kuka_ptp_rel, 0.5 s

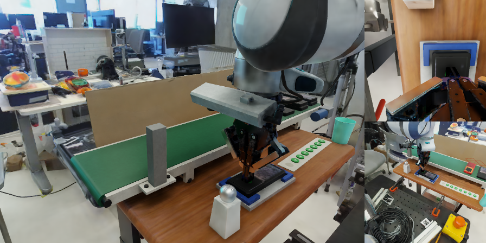R joints 33 25 -19 -136 21 158 84, 485 92 35, -1 0 -100, 100 2 -1, 1. Camera 251 422 295, 75 -55 -37, -59 -81 2

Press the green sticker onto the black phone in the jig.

PTP_REL {A1 0.25, A2 -0.46, A3 -0.30, A4 -0.06, A5 -0.42, A6 -0.36, A7 0.32}
GRIP(0.0)
